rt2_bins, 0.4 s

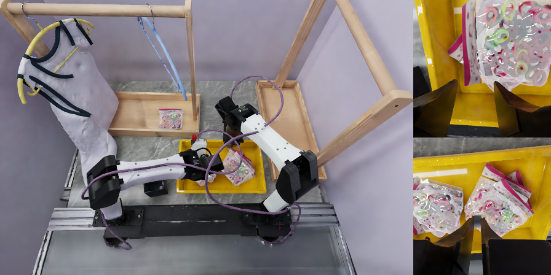R 268 -154 143, 25 -2 -97, -8 -100 0, 10. L 168 0 90, 50 6 -86, -5 -99 -10, 49. Camera -123 -39 936, 47 -2 -88, -1 -100 1

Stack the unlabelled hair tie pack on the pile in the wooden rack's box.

0 128 128 128 128 128 128 254 127 130 119 136 130 128 110
